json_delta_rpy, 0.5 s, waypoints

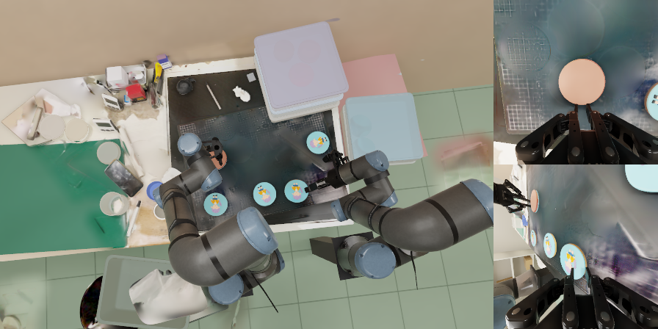R 284 -118 30, -13 68 -72, 14 -71 -69, 28. L 467 291 19, 0 0 -100, -100 -9 0, 21. Camera 177 140 1418, 17 -2 -98, -16 -99 -1

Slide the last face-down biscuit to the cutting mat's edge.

{"right": {"position": {"x": 3.6, "y": -19.3, "z": 18.2}, "rotation": {"roll": -6.5, "pitch": 2.8, "yaw": -5.5}}, "left": {"position": {"x": 6.2, "y": -31.7, "z": 0.1}, "rotation": {"roll": -0.1, "pitch": 0.0, "yaw": -5.1}}}
